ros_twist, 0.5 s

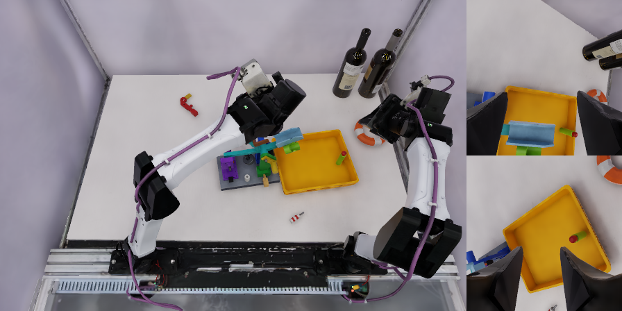R 342 -355 236, 75 13 -64, -30 -80 -52, 41. L 377 -74 298, 89 -1 -46, 24 -84 49, 70. Camera -170 12 970, 49 3 -87, 1 -100 -3

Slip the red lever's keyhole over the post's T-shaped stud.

right_twist: {linear: {x: 0.000, y: 0.000, z: 0.000}, angular: {x: 0.00, y: 0.00, z: 0.00}}
right_gripper: {position: 0.042}
left_twist: {linear: {x: 0.148, y: 0.217, z: -0.111}, angular: {x: 0.51, y: 0.11, z: 0.38}}
left_gripper: {position: 0.071}
